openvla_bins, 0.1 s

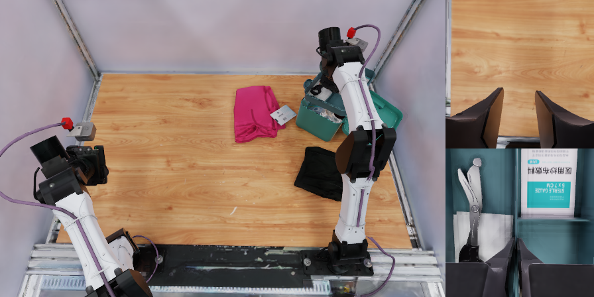R 365 -194 994, 49 -2 87, 77 47 -42, 2. L -346 59 861, -1 -26 96, 100 -2 1, 37. Camera 979, -1 -50 -87

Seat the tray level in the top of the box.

129 129 130 125 128 129 0 128 128 128 128 128 128 110
